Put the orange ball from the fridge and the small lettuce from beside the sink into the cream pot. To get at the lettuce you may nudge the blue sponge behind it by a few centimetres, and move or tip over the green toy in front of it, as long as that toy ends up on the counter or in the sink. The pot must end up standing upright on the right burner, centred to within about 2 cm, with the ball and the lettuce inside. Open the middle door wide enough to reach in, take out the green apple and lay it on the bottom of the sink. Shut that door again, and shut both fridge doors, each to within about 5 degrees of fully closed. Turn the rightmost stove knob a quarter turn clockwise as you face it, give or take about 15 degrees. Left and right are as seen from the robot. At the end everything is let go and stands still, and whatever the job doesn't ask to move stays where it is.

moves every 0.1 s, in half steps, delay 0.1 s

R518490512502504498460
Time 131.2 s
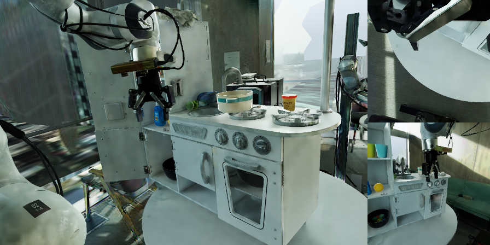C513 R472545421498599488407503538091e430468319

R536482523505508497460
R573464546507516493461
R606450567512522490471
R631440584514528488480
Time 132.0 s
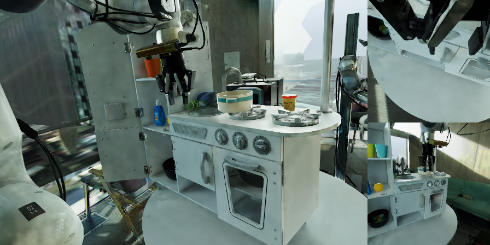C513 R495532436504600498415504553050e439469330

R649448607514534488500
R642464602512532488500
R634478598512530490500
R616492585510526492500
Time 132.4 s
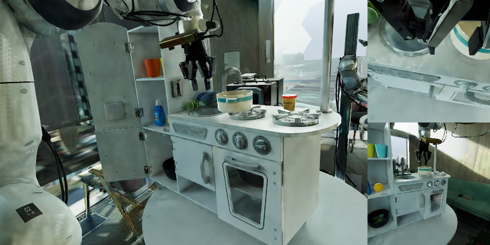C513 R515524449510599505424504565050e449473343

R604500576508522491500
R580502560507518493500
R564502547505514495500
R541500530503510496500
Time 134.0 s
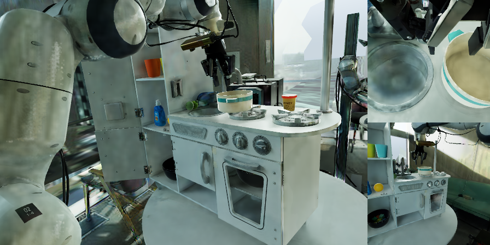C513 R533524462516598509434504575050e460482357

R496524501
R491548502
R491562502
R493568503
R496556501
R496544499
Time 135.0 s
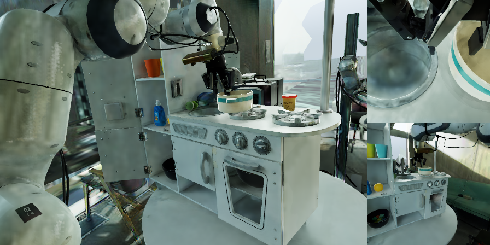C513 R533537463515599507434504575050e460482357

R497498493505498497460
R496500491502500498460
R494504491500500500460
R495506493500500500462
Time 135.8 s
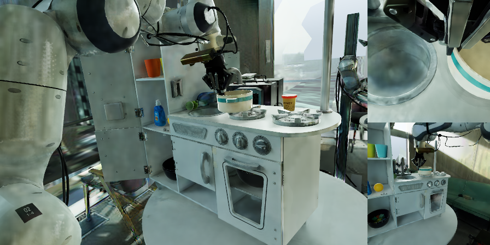C513 R532536462516598509434504575004e458480354

hold
hold
hold
hold
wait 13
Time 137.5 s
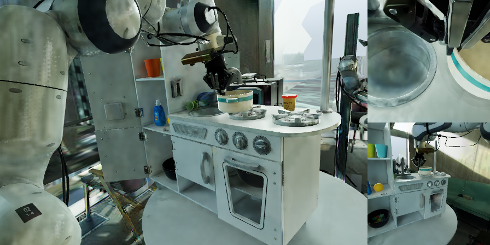C513 R532536462516598509434504575004e459480355

hold
R501478496
R503458494
R521446477
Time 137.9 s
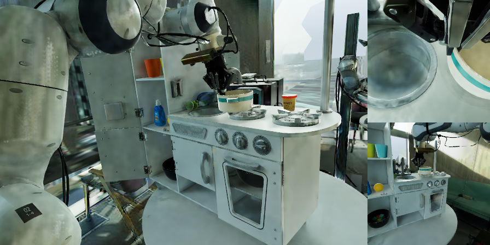C513 R533535463517598509434504575004e459480355

R538444460
R570458432
R596474410
R614486391497494504496
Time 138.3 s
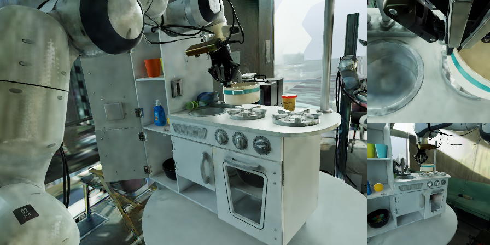C513 R540529457518598509436505576004e461481354

R618492384499494504496
R611492388501494506496
R603490397501494504496
R580502421503492505496
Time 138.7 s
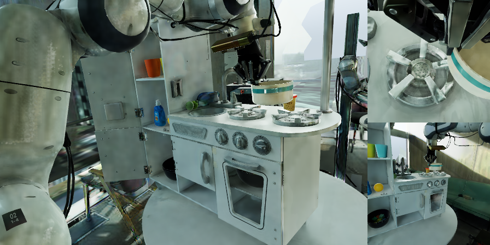C513 R560528440518598507436506577004e465481350

R562516442503492505496
R534532470503492505496
R516540489504492503496
R504538503504492501496
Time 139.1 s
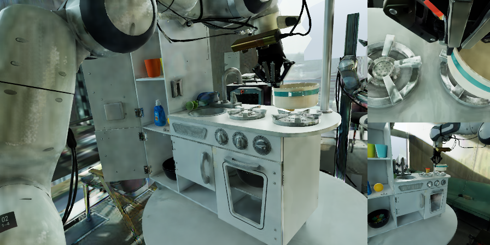C513 R570532429517598507436506577004e469482348

R495534505504494501496
R491518502504494501496
R490506500504494501496
R490506500504494501496
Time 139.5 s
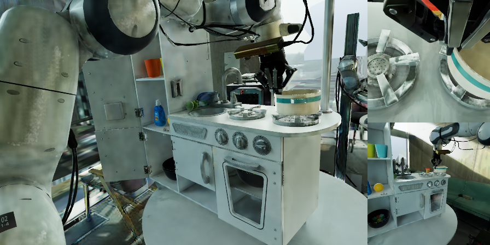C513 R571536430517598507436506576004e469482349

R490506500504494501496
R490506500504494501496
R490506498504494501496
R488506498504496501540
R488504498504496503540
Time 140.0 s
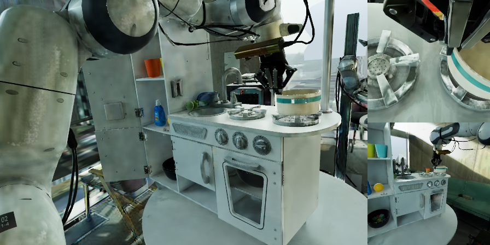C513 R572536430517598508435505575005e469482348

R488504498502498502540
R494496497500500500530
R498488498500500498521
R500486498500500498512
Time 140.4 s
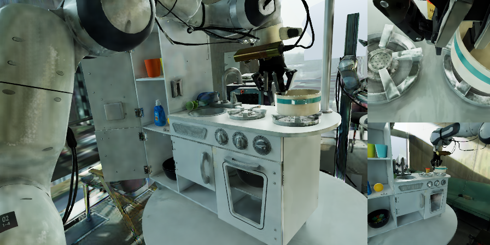C513 R570538430515598509434504575037e468481348

R502490498
R502496498
hold
hold
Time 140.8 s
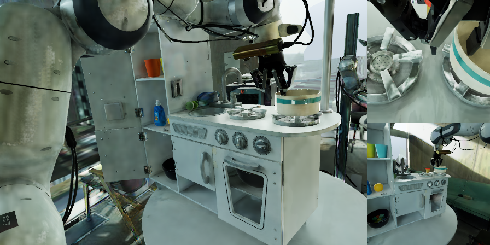C513 R570536430516598509434504575045e467480347

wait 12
R504498501
R504498501
R504496501
R504496501
R502498502
hold
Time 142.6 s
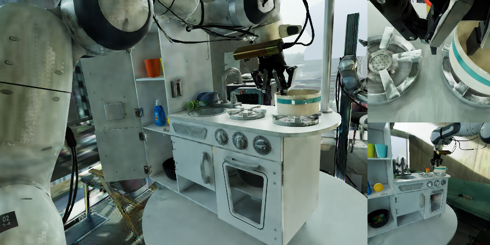C513 R570536430516598509434504575045e468481347

hold
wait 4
R493474495
R489448492
R476424499504500503500
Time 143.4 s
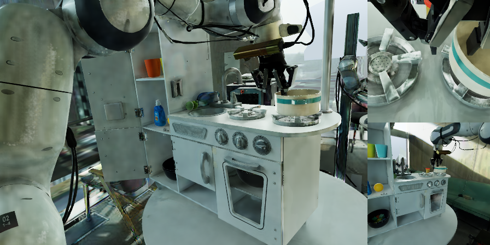C513 R570535430516598509434504575045e468481347

R462410507505500505500
R433428540514500513500
R409452570523502519500
R385480603532502526500
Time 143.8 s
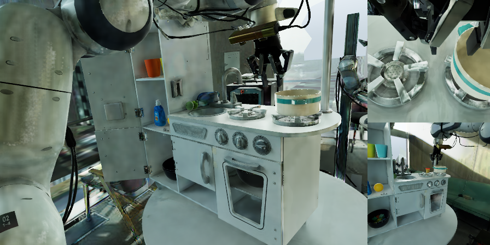C513 R566524433515598513433501574045e467481348

R370498620535504531500
R362504629539506532500
R361508633541508532500
R361510631541508532500
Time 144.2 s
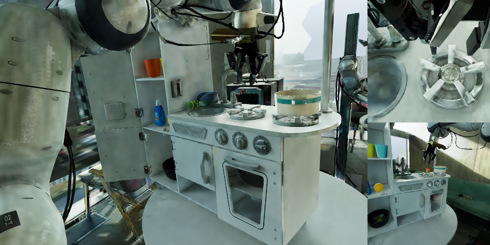C513 R548522451501596529433479571045e465480349

R362510627541508532500
R368520626536506535500
R374530627533506539500
R392546622527502540500
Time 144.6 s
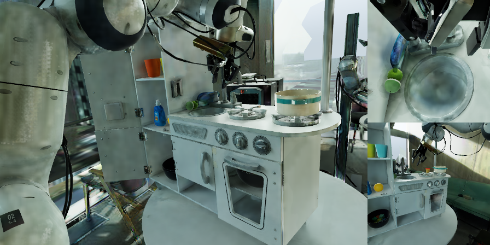C513 R529524473485587547437455564045e463480351

R410558619525500541500
R437562608517498538500
R455560597516496536500
R475542579513496527500
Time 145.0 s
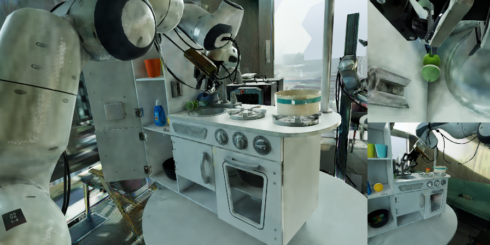C513 R514533489468578554446438557045e465484356

R484528566512496523500
R492510543508498514500
R495496526506500509500
R495488513505500507500
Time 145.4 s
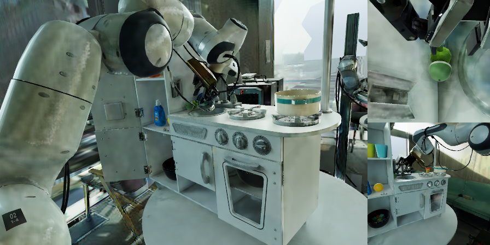C513 R511539497460573556451431554045e470490361

R495486507503500507500
R493488505503500505500
R491492502
R494498501
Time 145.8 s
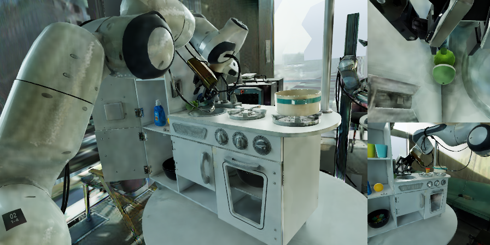C513 R512538498459571557451430553045e471491362

R496500499
hold
hold
hold
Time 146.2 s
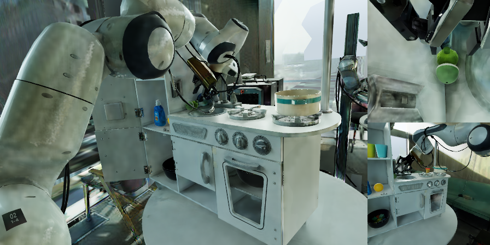C513 R511537499458570557453429552045e471491362

hold
hold
hold
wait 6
R492512511
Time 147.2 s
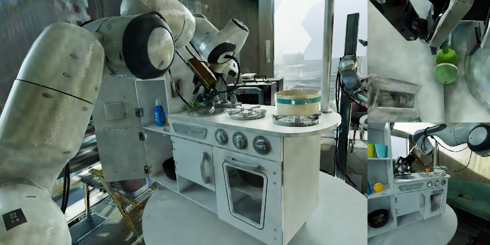C513 R511538499458570557452429552045e471491362

R486524522
R479538535
R479550547
R485548548
R490544545
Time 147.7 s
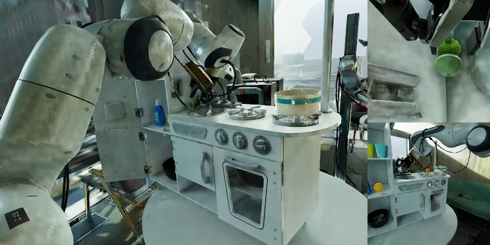C513 R507542501456571556452429552045e470492364

R497532536
R500522531
R504520523
R508518522
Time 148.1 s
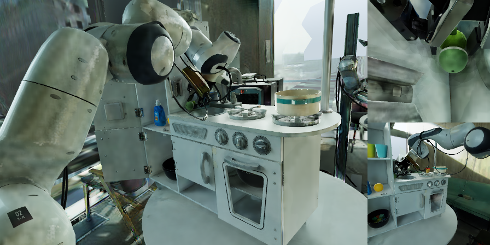C513 R504546505457570556452429552045e470493366

R508518520500504498495
R508518520500504498495
R508518520
R508516520
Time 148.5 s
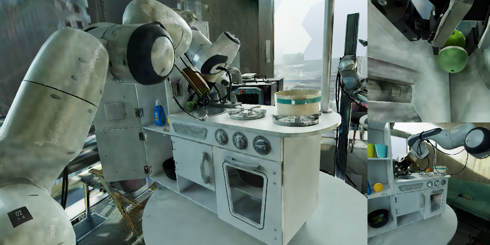C513 R504546505457570556452429552040e470494366

R509516518
R505514515
R504514513
R504514513
